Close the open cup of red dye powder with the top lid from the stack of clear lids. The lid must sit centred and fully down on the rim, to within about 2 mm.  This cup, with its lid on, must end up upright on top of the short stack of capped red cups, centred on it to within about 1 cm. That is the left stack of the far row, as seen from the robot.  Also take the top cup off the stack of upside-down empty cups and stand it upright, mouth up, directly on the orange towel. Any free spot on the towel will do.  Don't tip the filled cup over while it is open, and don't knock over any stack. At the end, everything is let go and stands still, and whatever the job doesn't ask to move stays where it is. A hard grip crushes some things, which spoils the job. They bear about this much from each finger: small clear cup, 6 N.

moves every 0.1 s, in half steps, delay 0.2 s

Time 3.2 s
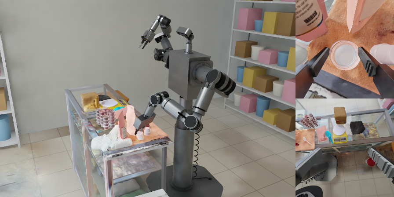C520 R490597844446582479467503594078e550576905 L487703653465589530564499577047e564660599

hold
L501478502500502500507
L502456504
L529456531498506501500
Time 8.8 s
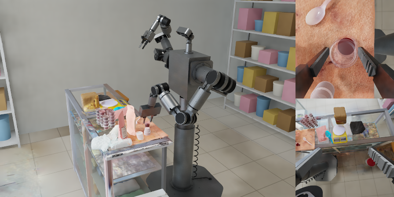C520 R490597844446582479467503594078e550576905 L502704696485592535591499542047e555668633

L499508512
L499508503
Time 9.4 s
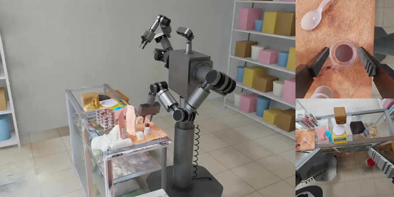C520 R490597844446582479467503594078e550576905 L502705699486594532591500542047e553666637

L501502497
L500504496
L501504497
hold
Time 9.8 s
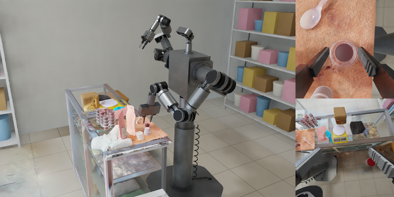C520 R490597844446582479467503594078e550576905 L502705699486594531591500542047e553666637

hold
hold
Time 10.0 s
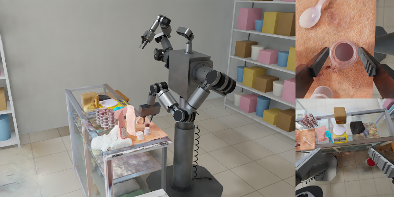C520 R490597844446582479467503594078e550576905 L502706699486594531591500542047e553666637

L500504500
L498510501
L500512500
L500512500
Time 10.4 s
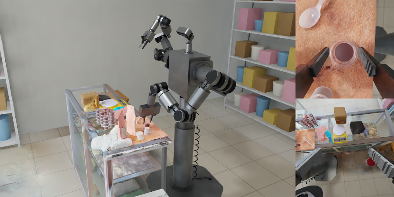C520 R490597844446582479467503594078e550576905 L502706699486594531591500542047e554666637

L500508500
hold
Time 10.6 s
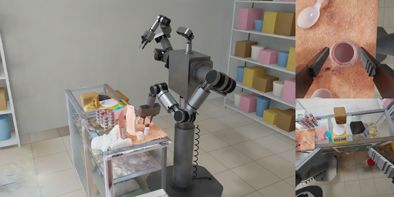C520 R490597844446582479467503594078e550576905 L502707699486594532591500542047e554667637

hold
hold
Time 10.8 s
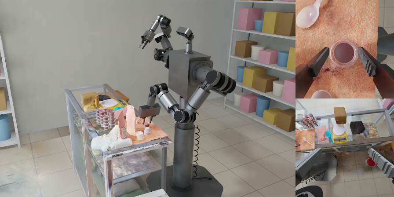C520 R490597844446582479467503594078e550576905 L502708699485594532591500542047e554667637

L500502500500498500514
L500500500500498500513
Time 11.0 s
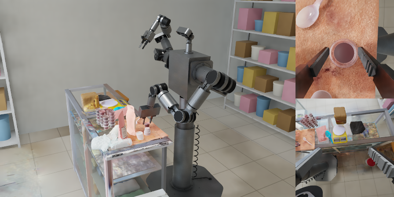C520 R490597844446582479467503594078e550576905 L502708699485594532591500542047e554667637

hold
hold
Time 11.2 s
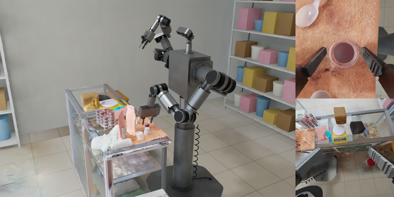C520 R490597844446582479467503594078e550576905 L502708699485594532591500542059e554667637

hold
hold
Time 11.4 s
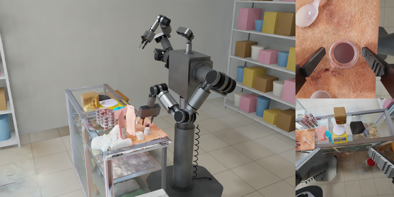C520 R490597844446582479467503594078e550576905 L502708699486594531591500542061e554667637

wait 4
L498476496503500501500
L499452494508498503500
L493460475534486518500
L486476454557478530500
